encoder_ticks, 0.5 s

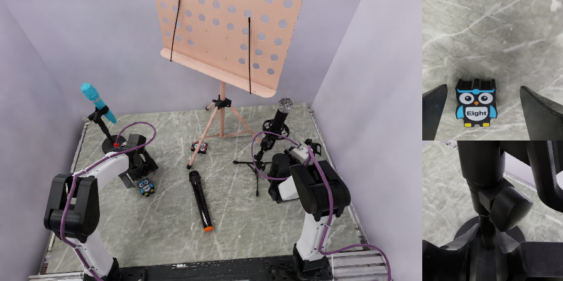R joints 7 111 31 67 55 13, 397 -393 79, 65 -75 -12, -76 -65 -4, 16. L joints -12 108 69 -35 -15 -44, 370 246 33, 32 18 -93, 56 -83 3, 86. Camera -84 -25 924, 57 -2 -82, -6 -100 -2
2127,3314,2404,2810,2679,2193,16,1914,3276,2831,1652,1882,1547,86

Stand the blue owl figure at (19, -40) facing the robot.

2127,3314,2404,2810,2679,2193,0,1990,3451,3051,1389,2067,1625,86
